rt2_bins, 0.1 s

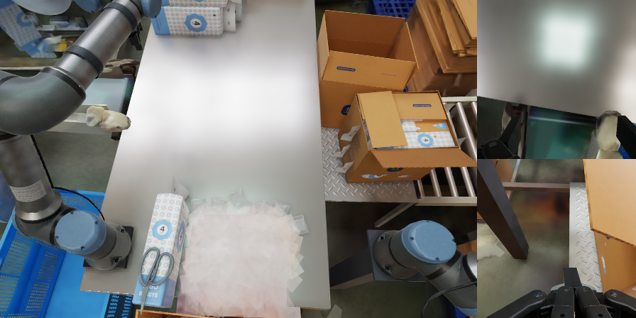R 276 -819 369, -3 65 -76, 100 5 0, 1. L 659 402 595, 0 0 -100, -99 -15 0, 88. Camera -201 27 1415, 44 2 -90, 3 -100 -1

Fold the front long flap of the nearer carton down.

0 129 133 130 128 128 128 254 128 128 128 128 128 128 0
